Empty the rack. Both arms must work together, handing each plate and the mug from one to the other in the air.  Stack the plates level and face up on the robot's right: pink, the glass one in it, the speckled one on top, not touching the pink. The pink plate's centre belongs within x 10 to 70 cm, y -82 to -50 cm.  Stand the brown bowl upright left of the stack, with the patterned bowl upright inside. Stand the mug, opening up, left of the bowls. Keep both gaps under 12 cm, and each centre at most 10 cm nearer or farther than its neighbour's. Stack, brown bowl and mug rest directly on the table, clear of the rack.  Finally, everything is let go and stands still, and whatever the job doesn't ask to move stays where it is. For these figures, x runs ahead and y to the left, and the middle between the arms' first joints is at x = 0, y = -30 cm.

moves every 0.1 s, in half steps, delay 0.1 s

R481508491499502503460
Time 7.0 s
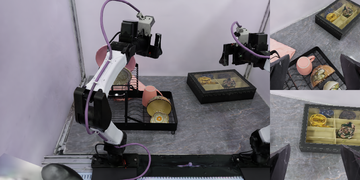C533 R618621499481530593598495522085 L524599482558519579580499441084

R463516479498502505460
R441526469497506512462
R430524463496510521489
R435516465498516525493
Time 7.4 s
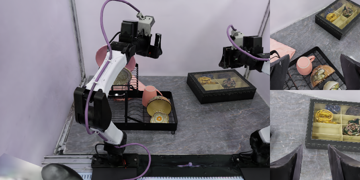C533 R611626496479534592597497524039 L524599482558519579580499441084

R437514470499520529500
R439516474500522530500
R435516476500524530500
R458502488503522527500
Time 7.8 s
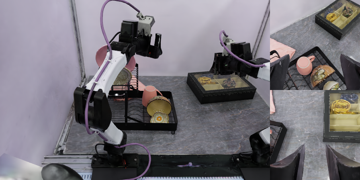C533 R598632489478537590597507521036 L524599482558519579580499441084

R457500490505522526500
R453510492503524527500
R435522484499522529500
R448516490501516523500
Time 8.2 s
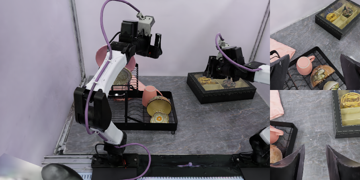C533 R589634485480536591597517515036 L524599482558519579580499441084

R453514492501520523500
R450512491502520525500
R429518482501520528500
R445514489501516523500
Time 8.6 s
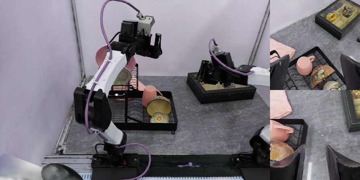C533 R579639482480537591596525511036 L524599482558519579580499441084

R450516491501518523500
R449514492502520525500
R432520483500518526500
R444514487501514522500
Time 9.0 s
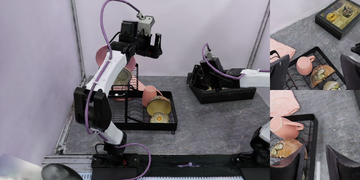C533 R569644479481538591594532507036 L524599482558519579580499441084

R446508490501516523500
R442498492503518527500
R423502487504518531500
R439494494505516526500
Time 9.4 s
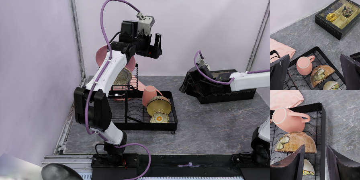C533 R560651475482540590593537502036 L524599482558519579580499441084

R438490496505516528500
R436486497504518531500
R416490492505518533500
R434492493505514526500
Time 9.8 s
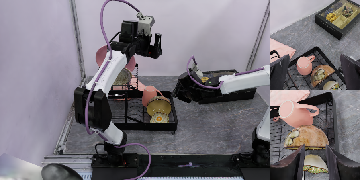C533 R550655472482540590590544498036 L524599482558519579580499441084

R437498494503514527500
R438496496504516529500
R424496495503516532500
R432496494503514527500
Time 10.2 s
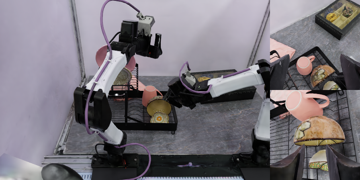C533 R540660470482541590586551494036 L524599482558519579580499441084

R446496501502514525500
R456488508504514524500
R459488511504514524500
R463488509505512522500
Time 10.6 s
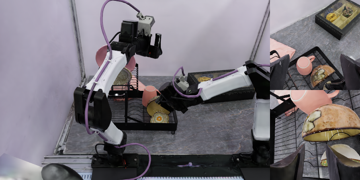C533 R533664469482541589581558490036 L524599482558519579580499441084

R466488508504510520500
R470482506505508517500
R470480506505508517500
R470480506506508515500
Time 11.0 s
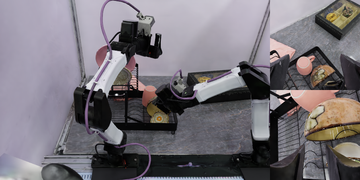C533 R529666470482541589578562487036 L524599482558519579580499441084

R472482505506508515500
R475484507506508513500
R482480503505506511500
R485476504507506510500
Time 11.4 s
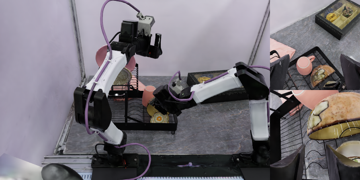C533 R526667470481541589576564486036 L524599482558519579580499441084

R489474505506506508500
R489474505506506508500
R489476505506506508500
R491476504507504506500
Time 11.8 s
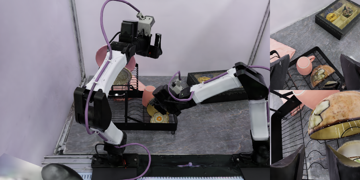C533 R526667470481540590574565486036 L524599483558519579580499441084

R493482503506504504500
R496490502
R498494501
hold
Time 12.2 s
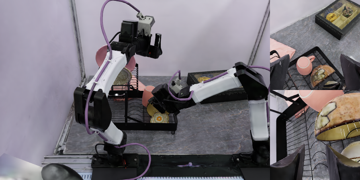C533 R525664471482538591573567486036 L524599482558519579580499441084

hold
hold
hold
R493512509 L487498501503500507460
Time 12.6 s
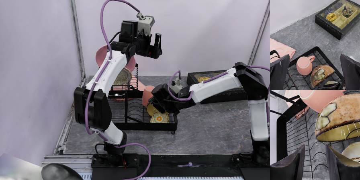C533 R525664471482537591573567486036 L524599482558519579580499441084

R488520518 L474496500504502515460
R487524525500500500500 L455492502510502528470
R490522528 L443482498514504538500
R493514529 L439470494520508546500
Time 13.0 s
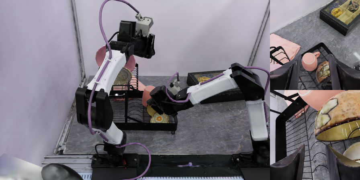C533 R523667472482537591572568486036 L519601484555523580581505442044

R494506533 L435470491521512550500
R495506535 L435476491520514552500
R494510533 L433482490518514553500
R494512531 L437482490518514553500
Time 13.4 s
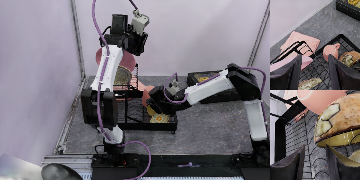C533 R522668475484536592572568486036 L508597484550528582577528443043

R494514531 L436482488519516555500
R494510522 L439480489519516555500
R496506515 L437480490519516555500
R497504508 L442480492518516553500
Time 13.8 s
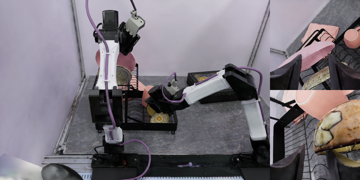C533 R522670479484536592572568486036 L496596485543534584566551445043

R496502506 L445480493518516553500
R497502508497496499464 L450482495518516553500
R499502507499496498464 L453480496519516555500
R500502504500498500478 L460482498519516555500
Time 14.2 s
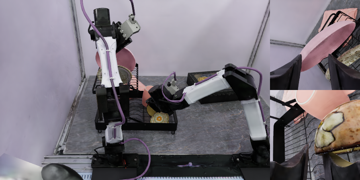C533 R521670479483537591573568487014 L485595485536539585549570448043

R497500503499500503495 L462480499519516555500
R499500503500500504495 L470480502519516555500
R499500503500500504495 L474482505521514554500
R498494501508500503495 L483484507521512554500
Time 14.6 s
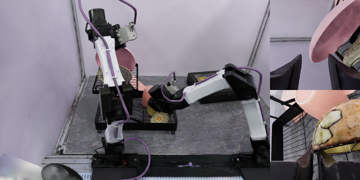C533 R521670479483537591573567487006 L478595485530541586526583451043

R497486499514500503495 L485490511521508554500
R499484498525500502495 L489488509517504540500
R500480496532502504495 L494480507515504526500
R500478496537504506495 L495476504513502516500
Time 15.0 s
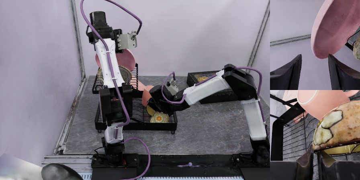C533 R521670480481533593574566492006 L476597486525543587506589454043

R503476497539506505495 L499480503510502509500
R504474498541506504495 L498482501509500505500
R504472498540506507495 L500484500508500503500
R504466500541504509495 L502486499505500502500
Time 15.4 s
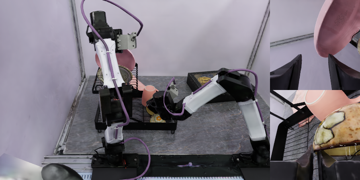C533 R521670479481517597575566503006 L475595487523542588502590457043

R505462502539504509495 L502490499
R508460499534502507495 L503494501
R510460493530502504495
R511458491520502502495
